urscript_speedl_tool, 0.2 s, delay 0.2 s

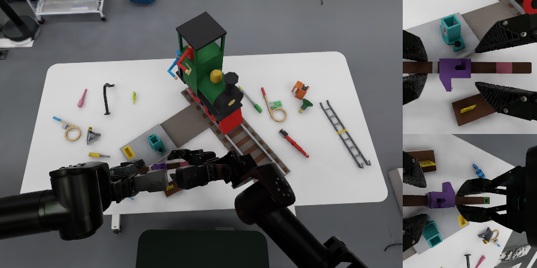R -101 772 215, -72 67 20, -14 -41 90, 42. L -192 795 211, 11 89 43, 13 42 -90, 18. Camera 856, -1 92 39, 100 1 0

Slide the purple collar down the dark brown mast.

speedl(in_tool([0.000, -0.002, 0.025, 0.00, 0.01, -0.01]), a=5) # right
rq_move(138) # right
speedl(in_tool([0.000, 0.000, 0.000, 0.00, 0.00, 0.00]), a=5) # left
rq_move(255) # left
